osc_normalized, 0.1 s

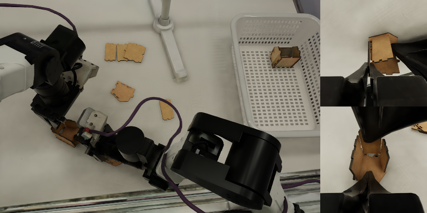R 212 145 20, 36 91 -21, 93 -37 0, 0. L 239 187 59, 0 1 -100, -47 -88 -1, 2. Camera 21 5 719, 37 -9 -93, -2 -100 9

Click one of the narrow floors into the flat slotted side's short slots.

[0.000, 0.000, 0.000, 0.000, 0.000, 0.000, 1.00, 0.000, 0.000, 0.000, 0.000, 0.000, 0.000, 1.00]
